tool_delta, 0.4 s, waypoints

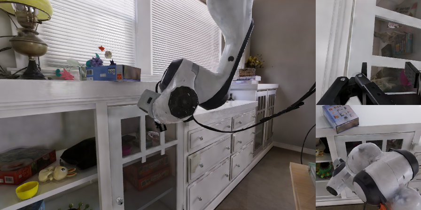R -21 120 654, -23 26 94, 29 94 -19, 61. Camera -28, 0 11 99, 100 1 0

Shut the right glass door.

done
